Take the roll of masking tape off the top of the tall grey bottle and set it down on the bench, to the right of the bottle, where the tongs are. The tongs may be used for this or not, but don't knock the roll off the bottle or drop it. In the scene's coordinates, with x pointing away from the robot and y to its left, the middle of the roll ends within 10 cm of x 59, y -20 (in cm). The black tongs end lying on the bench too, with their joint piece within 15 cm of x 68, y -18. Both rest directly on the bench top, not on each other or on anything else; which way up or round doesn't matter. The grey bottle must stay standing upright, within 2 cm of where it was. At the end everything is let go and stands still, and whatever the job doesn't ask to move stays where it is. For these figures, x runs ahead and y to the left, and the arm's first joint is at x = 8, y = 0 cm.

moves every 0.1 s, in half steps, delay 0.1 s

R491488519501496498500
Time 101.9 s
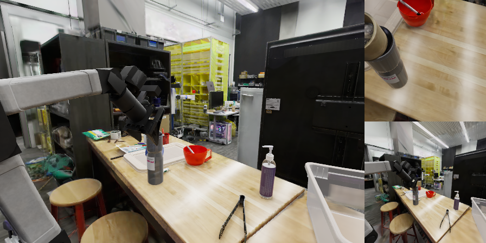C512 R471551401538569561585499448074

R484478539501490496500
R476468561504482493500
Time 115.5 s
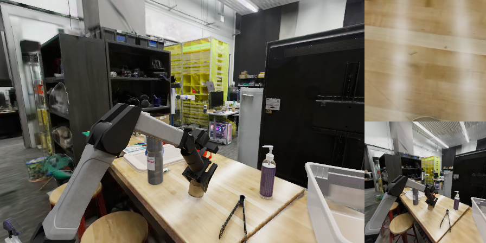C512 R517606422538581545573504432061

R544504517506504481490
R541510514504504483490
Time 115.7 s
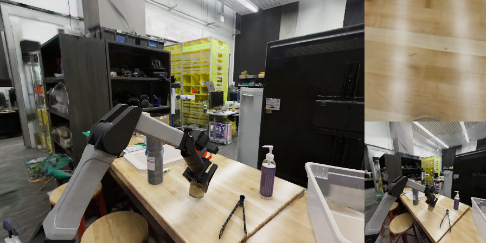C512 R517607422539580546573504432061

R539516513503504484490
R538516511503504484490
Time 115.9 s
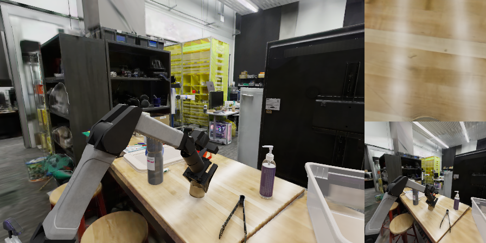C512 R518607423539580546573504432061

R536514510502504486490
R535516509500504487490
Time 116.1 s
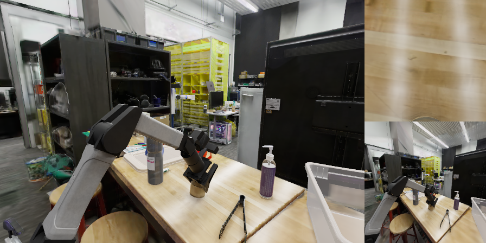C512 R518607423540579547573504432061

R533516507500504487490
R533516507500504487490
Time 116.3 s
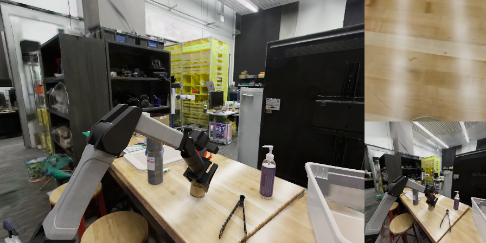C512 R518607423540578547573504432061

R532516506500504487490
R529514504501504490490
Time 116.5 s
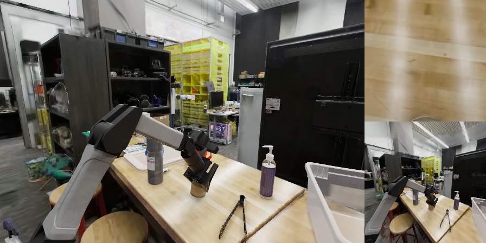C512 R519607424542577548573503432061

R521514500498502493490
R517514499497502495490
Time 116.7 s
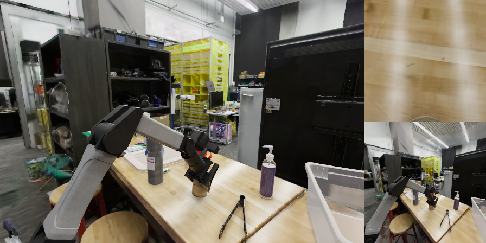C512 R520608424543576548573502431061

R515514497
R515514497495502496514
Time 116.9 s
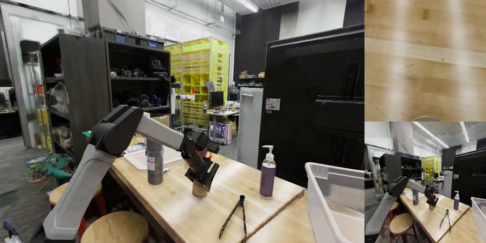C512 R520608425543576548572502431061

R515512497495502496513
R513512498497502497511
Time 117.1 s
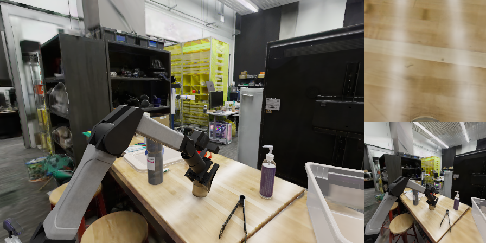C512 R521608425544576548572502431063

R513490500
R510484504
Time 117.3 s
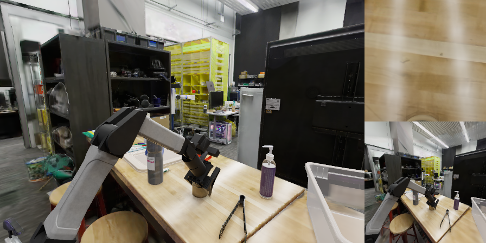C512 R521611424543578545572501430073

R510484504
R510484504504500495500
R505466497
R499448492
R489418480
R479388469
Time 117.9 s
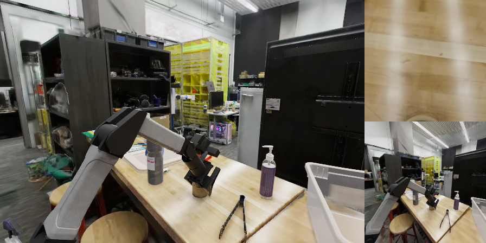C512 R521611424543578545572501430073

R494366442504496495500
R516346427507492492500
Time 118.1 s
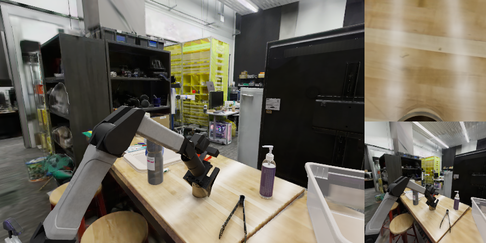C512 R519609421542579544571501430073

R521368442508490491500
R533402449508484491500
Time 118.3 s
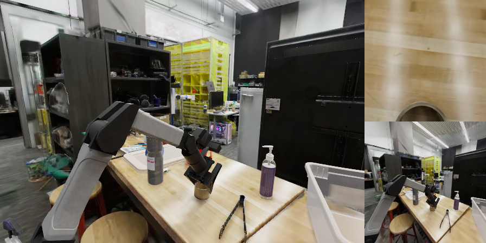C512 R522603415543579543571500429073

R540426463508474491500
R550434467508466491500
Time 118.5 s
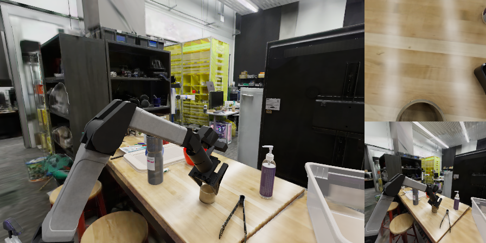C512 R525601409543579543571500429073

R560438467509464489500
R570452462509462489500
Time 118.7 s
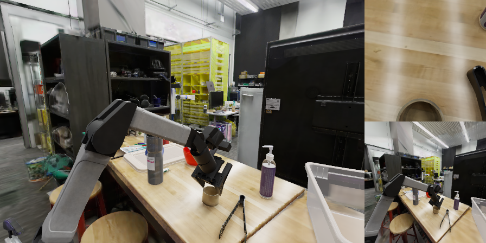C512 R529598405542578546575500434073

R561470460507462492500
R531474479505466497500
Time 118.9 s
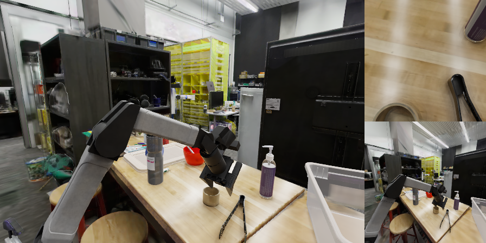C512 R537597400541576550578499437073

R523470488505468497500
R522462493507470495500
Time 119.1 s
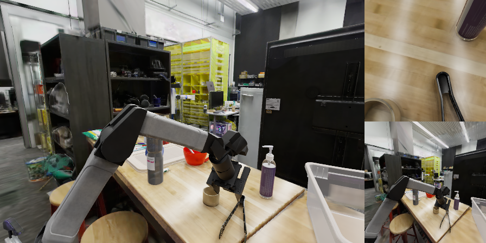C512 R540599397539577551580499440073

R528456495508472494500
R525458492508476494500
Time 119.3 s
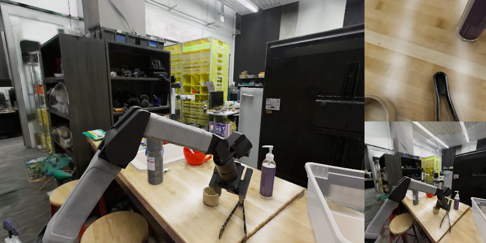C512 R543600395535577554584499446073

R519460490507482495500
R514462493505484497500
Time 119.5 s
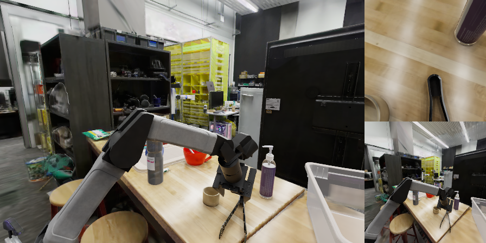C512 R545600394534576555586499448073

R510462501505484497500
R510460504507486495500
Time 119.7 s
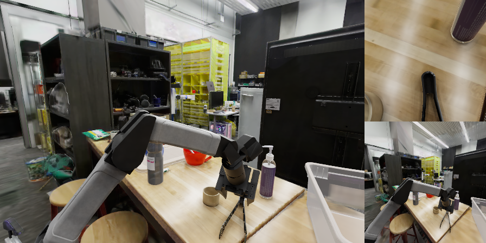C512 R547600392533576556587499450073

R510460501507488495500
R510458498505488494500
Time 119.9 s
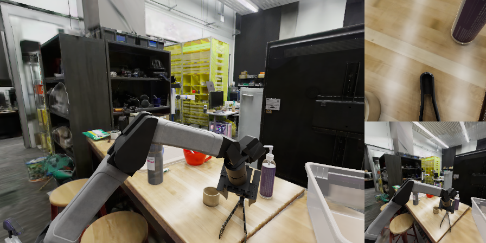C512 R548601392531576556588500452073

R513458498505488494500
R510458501505490494500
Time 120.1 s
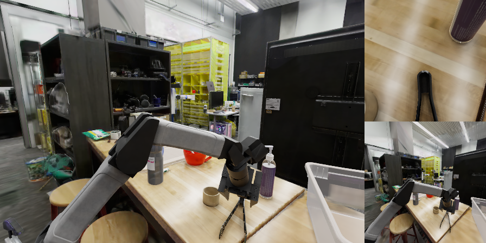C512 R549601390531576557588499453073

R506458505507490495500
R501458508507492495500
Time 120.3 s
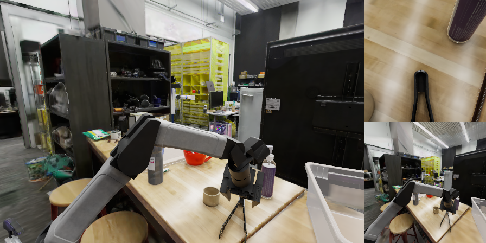C512 R550601390531576557588499453073

R499456510507492495500
R499456510507492495500
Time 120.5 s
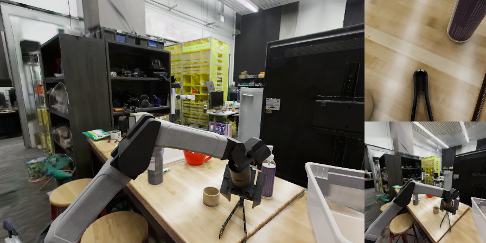C512 R550601390530576557589499454073

R499456510507492495500
R502460510505494494500
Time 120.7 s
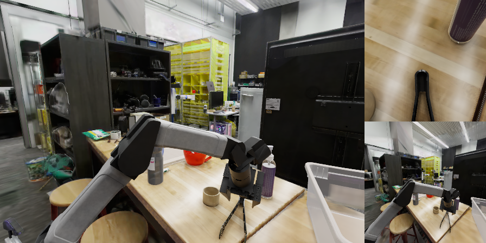C512 R550601390530576557589500454073

R500470506504496495500
R499480502
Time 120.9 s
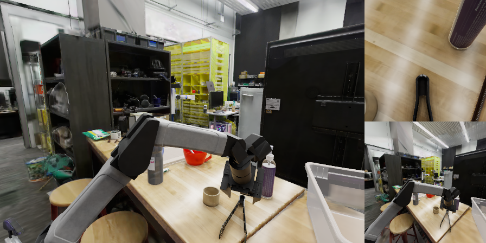C512 R550598391530575559590499456073

R497484500
R500484500
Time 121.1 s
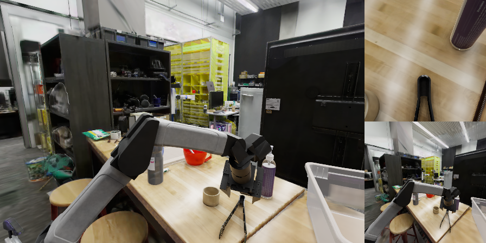C512 R550598391529575560590500457073

R503484500
R503484500
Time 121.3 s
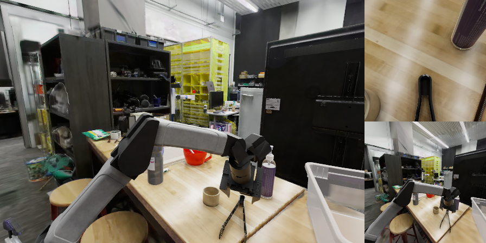C512 R549598391528575560590500457073

R504484498
R503484500
R503484500
R503484500
R503486500
R503492500
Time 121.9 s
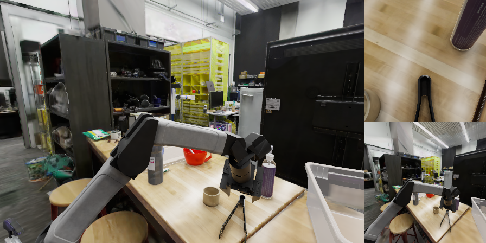C512 R549597391529574560590500457073

hold
hold
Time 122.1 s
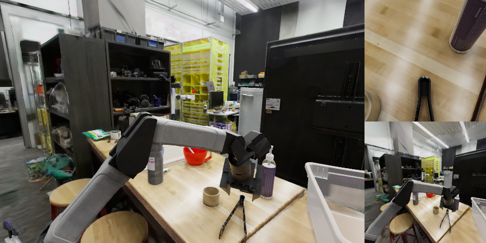C512 R550596391530574560590499457073

R503504500
R503504500
R503504500
R503504500
hold
R507514514500502500493
R511526528500502503493
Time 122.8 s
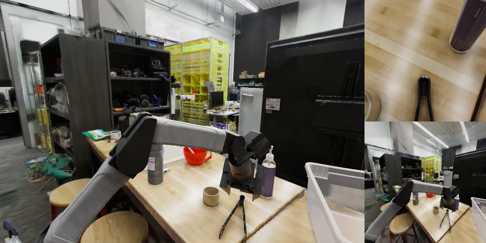C512 R550595391530574560590499457072

R519544543500500503487
R524564549500502506491
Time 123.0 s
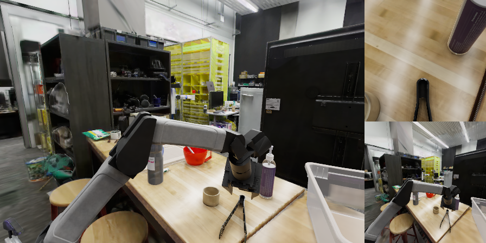C512 R550594391530573561590498457063

R510586546498502511491
R502600541495502515500
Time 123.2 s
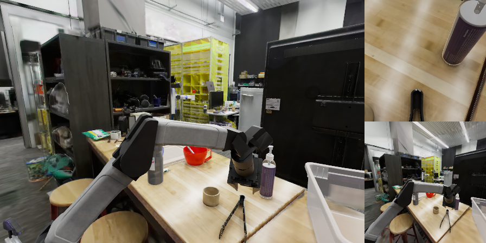C512 R554593395533571562590496457052

R501594535495502515500
R509578532496504510500
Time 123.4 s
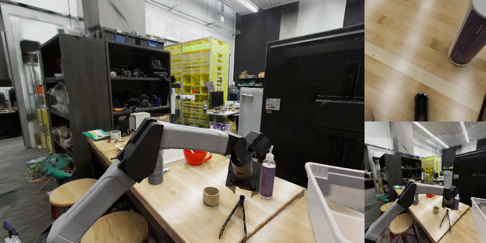C512 R554598397530572562591498458054

R511568528496504507500
R506562524496504507500
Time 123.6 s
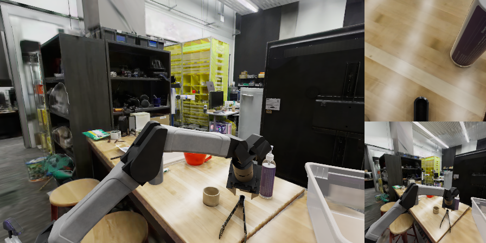C512 R555600399530573562591499458053

R503564524496504507500
R503568524496504507500
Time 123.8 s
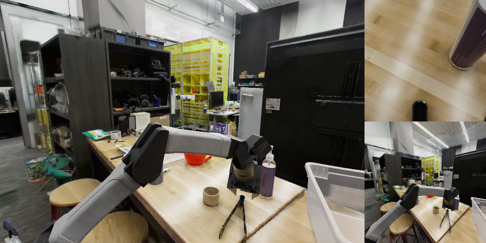C512 R555600400531572562590498457053

R503570524496504507500
R503570524496502507500
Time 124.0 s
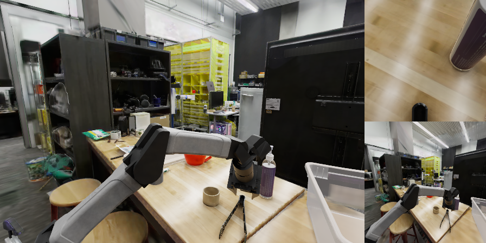C512 R556601401531572562590498457053

R501566520496502507500
R501560517496502507500
